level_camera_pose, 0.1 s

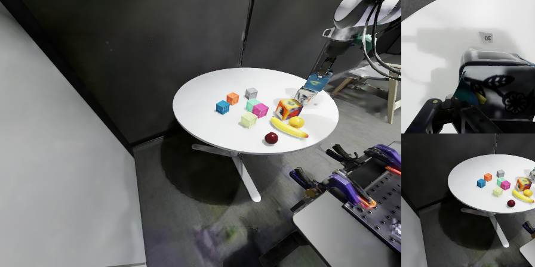R 593 320 662, 0 100 -1, -69 -1 -72, 68. Camera 454, -6 71 70, 100 8 0
R648580415500600499431499428068

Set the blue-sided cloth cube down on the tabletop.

R648574415500600499431499428028
